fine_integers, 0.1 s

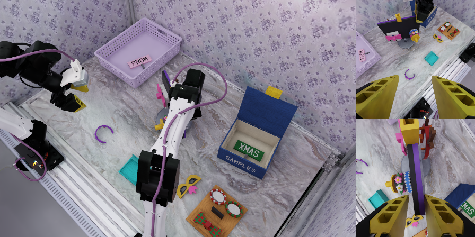R 392 -76 182, 22 34 -91, 82 -57 -2, 27. L 171 143 303, 46 -46 -76, -69 -73 2, 59. Camera -68 -481 1057, 42 38 -82, 67 -74 -1
39170,-7564,18182,-25556,-13386,-5333,2697,17147,14286,30300,25286,-9965,9165,5915

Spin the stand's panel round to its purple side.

37077,-6121,17954,-28419,-8041,-6006,2478,17146,14287,30280,25290,-9966,9159,5998
